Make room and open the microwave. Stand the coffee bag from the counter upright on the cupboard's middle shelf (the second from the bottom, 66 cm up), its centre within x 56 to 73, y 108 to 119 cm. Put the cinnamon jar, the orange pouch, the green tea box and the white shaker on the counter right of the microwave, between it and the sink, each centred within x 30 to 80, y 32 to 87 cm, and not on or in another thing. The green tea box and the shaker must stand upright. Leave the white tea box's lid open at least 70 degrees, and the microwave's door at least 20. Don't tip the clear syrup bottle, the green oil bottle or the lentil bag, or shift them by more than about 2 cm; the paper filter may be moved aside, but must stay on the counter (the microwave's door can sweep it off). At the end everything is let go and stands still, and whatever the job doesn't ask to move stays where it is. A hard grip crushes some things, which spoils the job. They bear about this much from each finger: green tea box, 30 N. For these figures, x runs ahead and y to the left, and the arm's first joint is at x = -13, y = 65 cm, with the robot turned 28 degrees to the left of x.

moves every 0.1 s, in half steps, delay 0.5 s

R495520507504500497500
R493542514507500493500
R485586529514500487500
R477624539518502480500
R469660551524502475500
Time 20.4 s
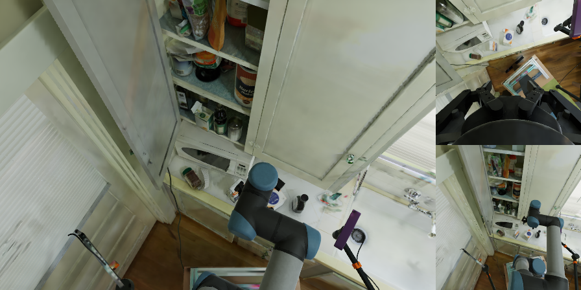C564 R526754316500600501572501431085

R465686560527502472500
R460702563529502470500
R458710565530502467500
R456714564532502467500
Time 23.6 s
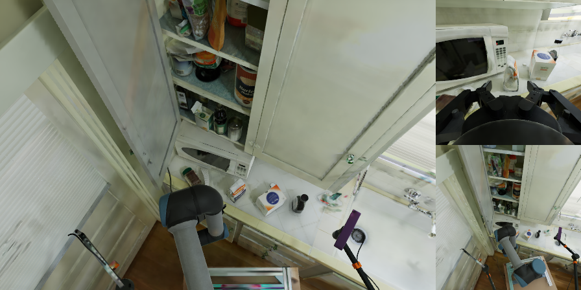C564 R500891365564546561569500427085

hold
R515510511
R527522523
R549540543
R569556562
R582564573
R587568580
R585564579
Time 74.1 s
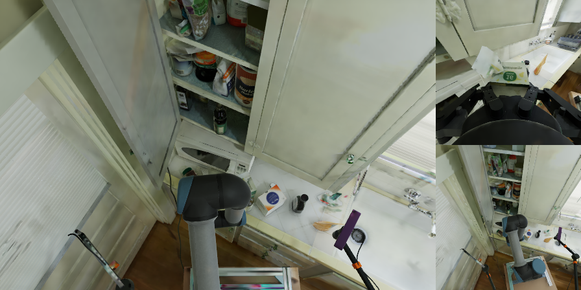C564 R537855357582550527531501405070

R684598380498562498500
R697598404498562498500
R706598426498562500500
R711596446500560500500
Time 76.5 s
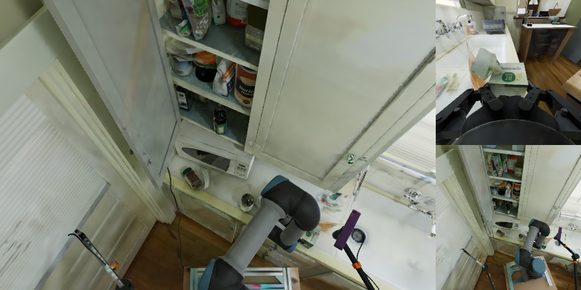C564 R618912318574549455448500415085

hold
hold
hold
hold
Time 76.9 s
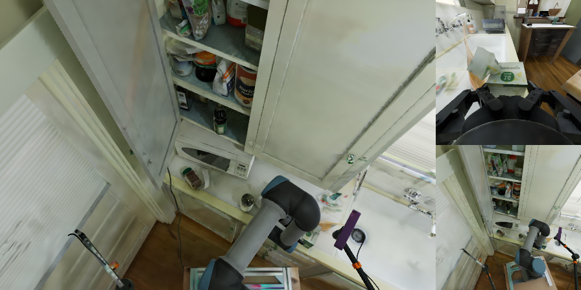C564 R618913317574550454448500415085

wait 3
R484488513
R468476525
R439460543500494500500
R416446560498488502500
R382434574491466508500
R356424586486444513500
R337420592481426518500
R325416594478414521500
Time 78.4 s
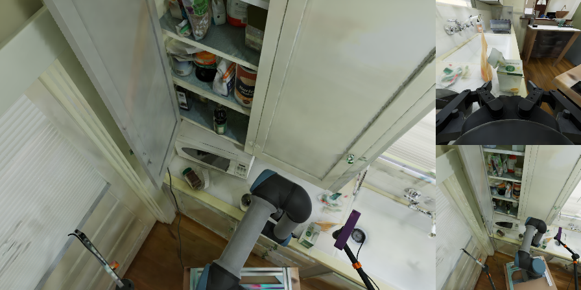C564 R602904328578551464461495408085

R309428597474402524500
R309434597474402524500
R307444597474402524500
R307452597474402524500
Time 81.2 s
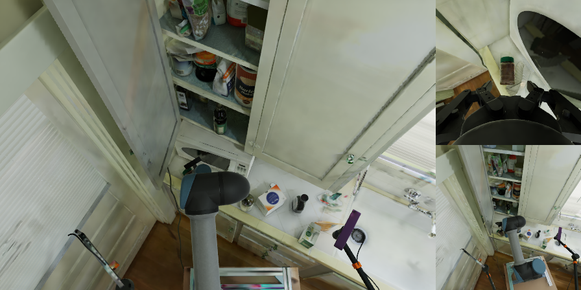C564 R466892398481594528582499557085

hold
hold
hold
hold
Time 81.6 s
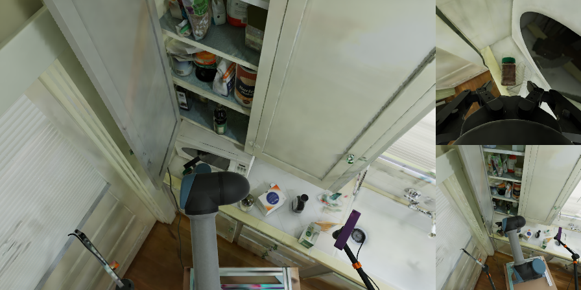C564 R465892398480594528581500558085

R495520507
R489540515
R479576527
R471604536
R467620541
R465626542
R469622537
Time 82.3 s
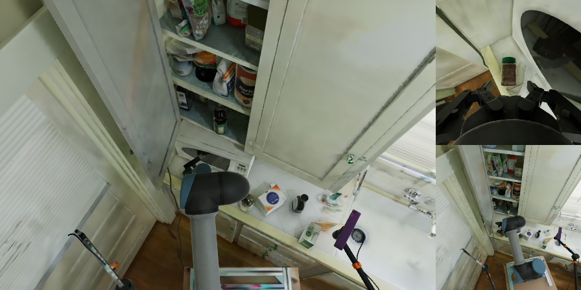C564 R465894398480594527581501558085

R472616534
R477596527
R482578522
R489552515
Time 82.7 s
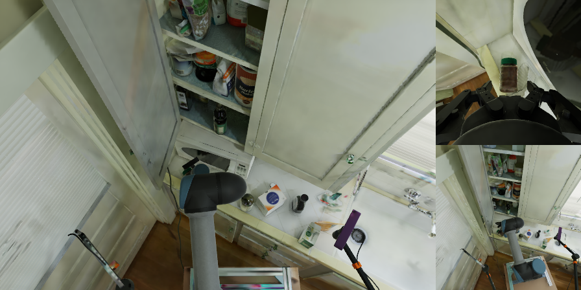C564 R461908403480594528581500558085

R491532508
R495518505500502500460
R498508502500502500460
R498504500500502500460
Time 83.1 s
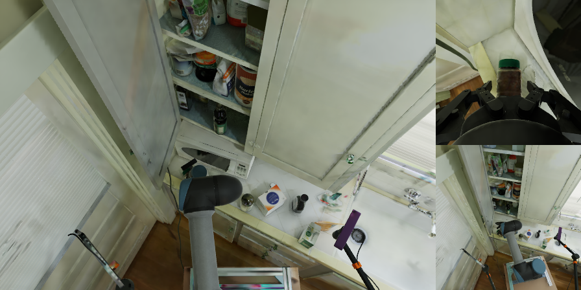C564 R458920407480594528581500558085

hold
R500500500500500498464
R500500500500500500478
R500500500500500500478
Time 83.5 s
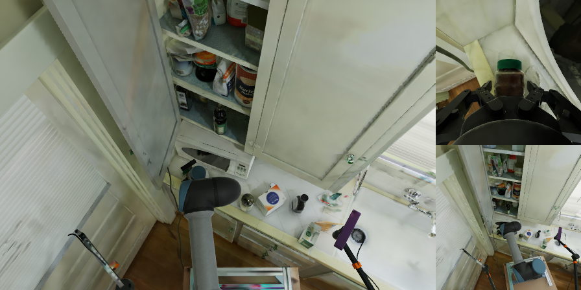C564 R458923408480594528581500558085

R500500500500500500478
hold
hold
hold
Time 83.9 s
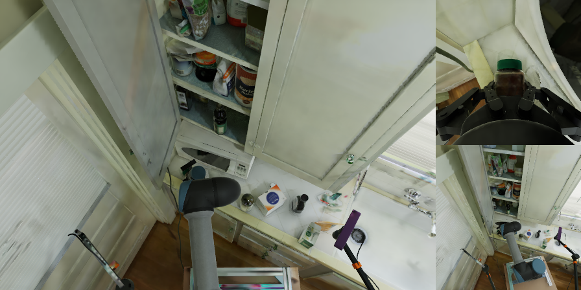C564 R458923408480594528582500558062

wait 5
R500476500
R500452500
R500416500
R500386500
R509362494502504500490
R520348488502508500490
R562348463502526500490
R602354441500542500490
R637362422500558500490
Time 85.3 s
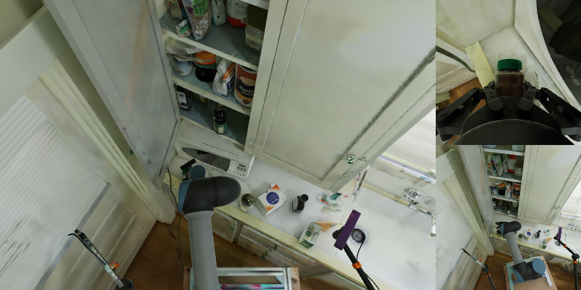C564 R458918408480594527582500558062

R661370407500568500490
R675374398502574500490
R681376395502576500490
R686380392502578500490
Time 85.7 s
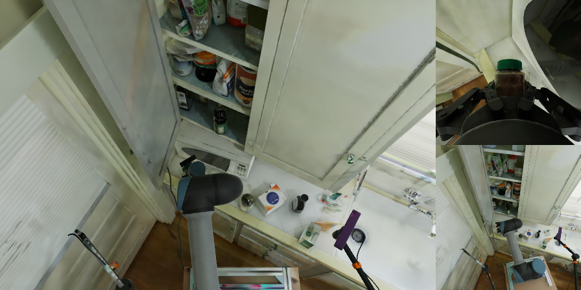C564 R461901405482594529585500553062

R690386389502580500490
R696398388502582500490
R700410387502582500490
R706428388502584500490
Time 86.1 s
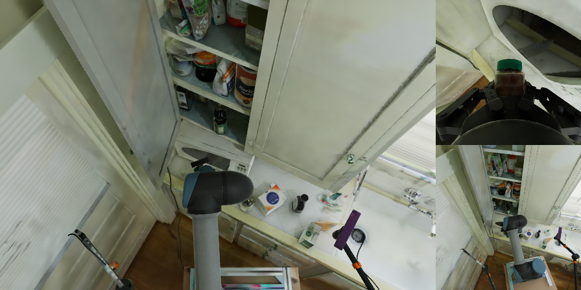C564 R481886393491594532596500527062

R710444387502586500490
R712468388502588500490
R715486390502588500490
R715508394502588500490
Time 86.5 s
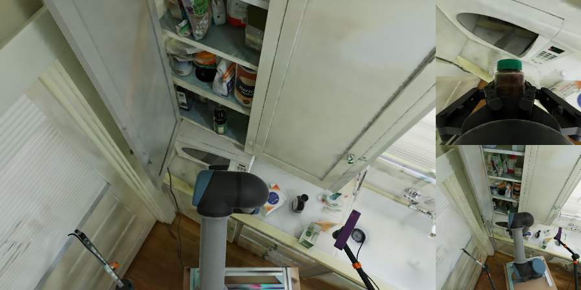C564 R506873378503594533600500490062

R716524396502586500490
R715544400502586500490
R715560400502584500490
R713570403500584500490
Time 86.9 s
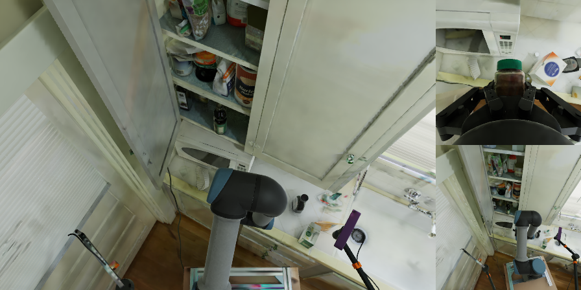C564 R532869365515594530590500456062

R711578403500582498490
R702590409500580498490
R695602412500576498490
R659630430502562498490
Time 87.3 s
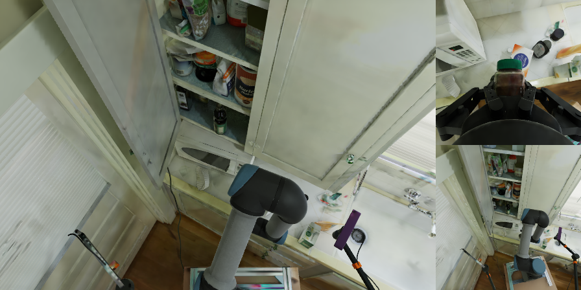C564 R557874354524594523569500427062

R628654444502550500490
R584672463502532500490
R553680477502520500490
R528666486500512500490
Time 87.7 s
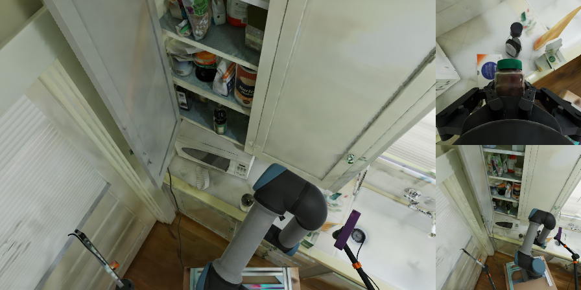C564 R579883344530594515545500410062

R515648493500506500490
R507616495
R505588497
R504556499
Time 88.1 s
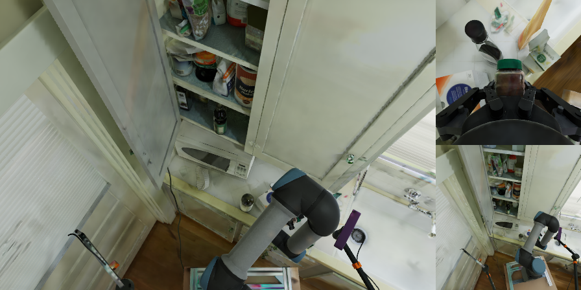C564 R593904338533594509526500404062

R504532499
R504516499502500498523
R504506499502500498523
R504502501502500498523
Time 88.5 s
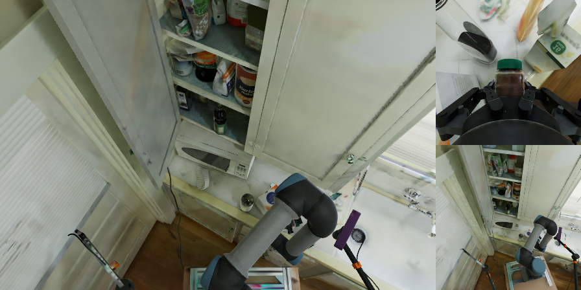C564 R594919337532594508525500403062

R504498501502500498523
R504498501500502500522
R504498499500502500507
hold
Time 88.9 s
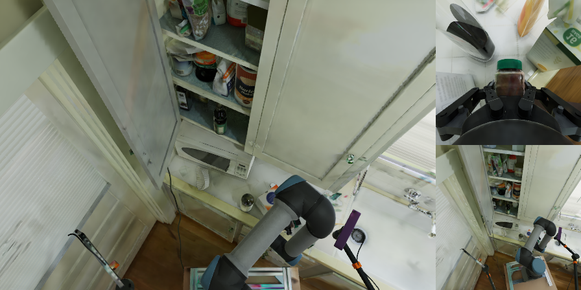C564 R594923337533594508525500403062

hold
hold
hold
hold
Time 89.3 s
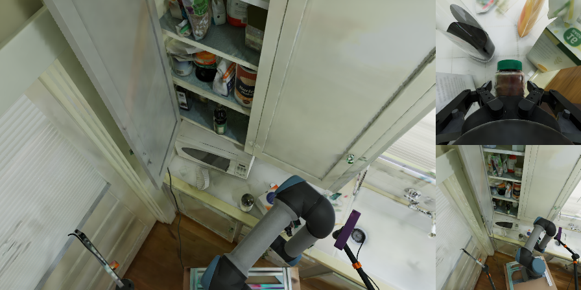C564 R595923337533594508524500403085

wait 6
R498478500
R498456500
R498414500
R498378500
R483348507501496496500
R468328514500494492500
R425342535504488481500
R389362555506484470500
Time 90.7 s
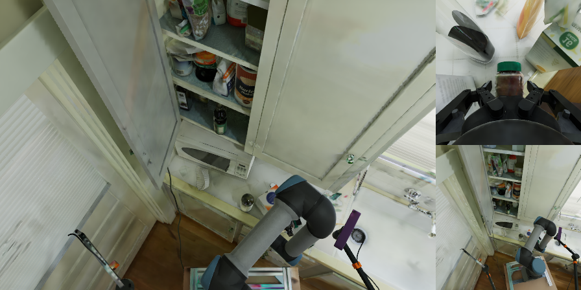C564 R595919337533594508524500403085

R354392574508478460500
R330414587509474451500
R326432590509474451500
R328442587509474451500
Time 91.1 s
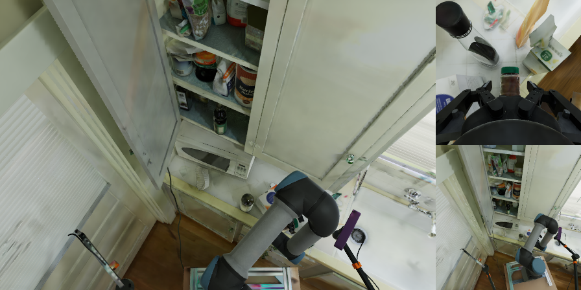C564 R593901338535593509525500403085

R346454578510478457500
R365462568509480462500
R392472552506484470500
R416480541506488476500
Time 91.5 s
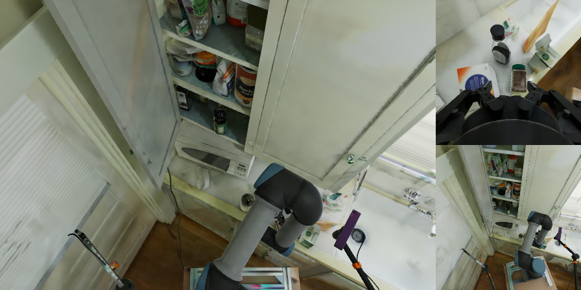C564 R576888348549586515534497406085

R444488525503492485500
R466496515502494491500
R481500508
R490504502
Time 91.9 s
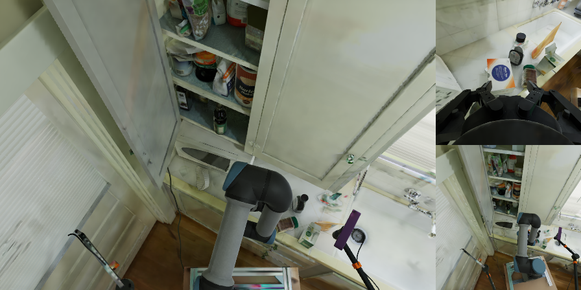C564 R557882357563574524542494410085

R494504501
R498504498
R498504498
hold
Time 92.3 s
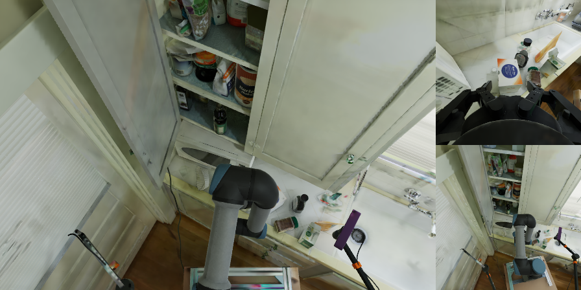C564 R552881360565571527544493411085

hold
hold
hold
hold
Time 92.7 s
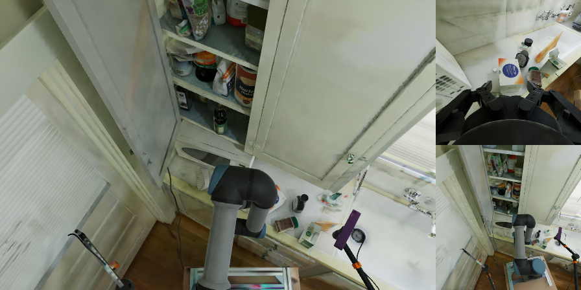C564 R552881360565571527545493411085

hold
R516508511498496498500
R533518520498492498500
R560536535495484495500
R583550547495478493500
R599562556494474491500
R610568560492472491500
R603566557494474491500
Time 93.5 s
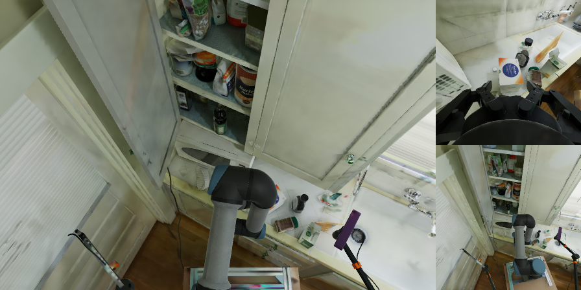C564 R552882361565570527546492411085

R596562552495476493500
R580554541495482495500
R564548532497488496500
R549542523498494498500
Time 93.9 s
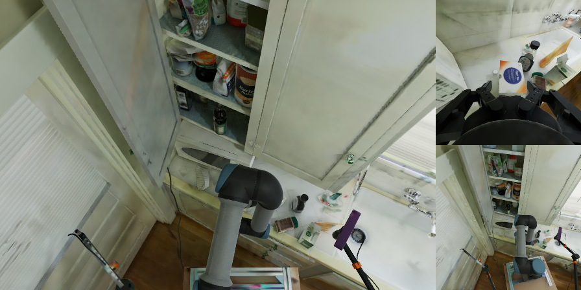C564 R562888366565569532553489416085

R538536517
R528524509
R522514500
R517502493
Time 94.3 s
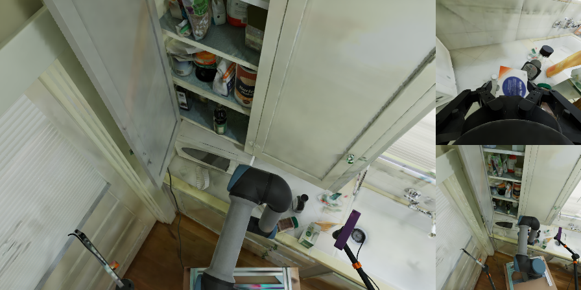C564 R573895372563568536561485422085

R516494487
R512484487
R512478487
R510468490
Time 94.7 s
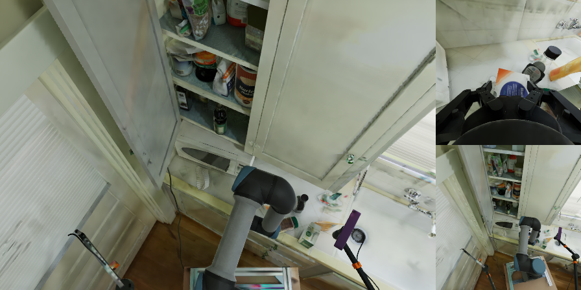C564 R577898374563568537561485423085

R508460490
R510452488
R510448488
R513444483
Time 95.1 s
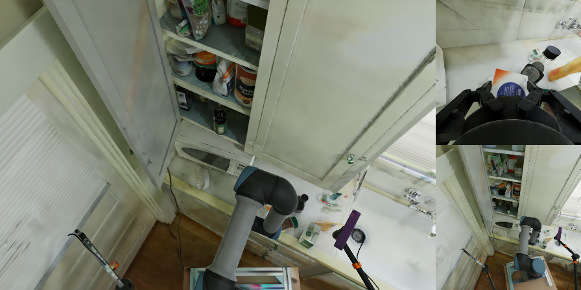C564 R578898373563568536561484423085

R515442481
R515450481
R513458483
R499478504
